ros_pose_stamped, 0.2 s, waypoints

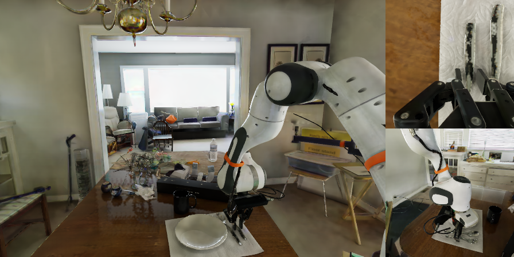R 477 -225 16, 0 0 -100, 61 79 0, 29. Camera 138 536 611, 60 -78 -18, -79 -61 -1
pose: {position: {x: 0.4771, y: -0.2255, z: 0.0165}, orientation: {x: -0.322, y: -0.947, z: -0.001, w: 0.002}}
gripper: {position: 0.0288}

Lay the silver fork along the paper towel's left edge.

pose: {position: {x: 0.4787, y: -0.2268, z: 0.0152}, orientation: {x: -0.318, y: -0.948, z: 0.000, w: 0.001}}
gripper: {position: 0.0000}
